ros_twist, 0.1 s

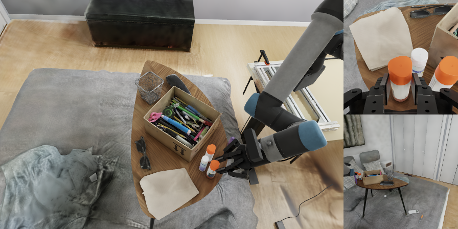R 740 306 95, 69 -29 -67, -39 -92 0, 26. Camera 1004 483 783, -24 -51 -82, -90 43 0

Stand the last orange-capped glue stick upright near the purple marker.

twist: {linear: {x: 0.000, y: 0.000, z: 0.000}, angular: {x: -0.01, y: -0.04, z: 0.00}}
gripper: {position: 0.039}
